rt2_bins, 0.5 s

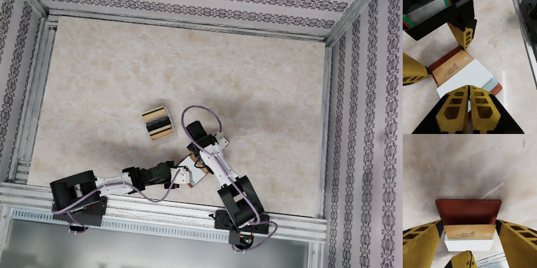R 221 -142 26, -4 1 -100, -64 -77 2, 84. L 157 -83 31, 23 -75 -62, -97 -19 -14, 0. Camera 55 -150 1451, 18 2 -98, 11 -99 0

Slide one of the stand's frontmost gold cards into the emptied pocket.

0 121 133 128 130 130 129 36 128 128 128 128 128 128 255
